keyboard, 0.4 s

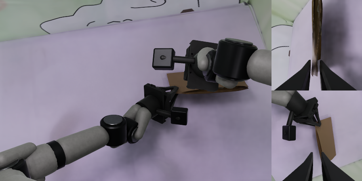R 128 818 361, -16 97 18, 10 -17 98, 13. L 109 1024 401, 68 42 60, 6 79 -62, 14. Camera 1092, 0 93 37, 100 0 0

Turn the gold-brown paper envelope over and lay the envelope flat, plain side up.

L> d2 f7 w1 i1 x7
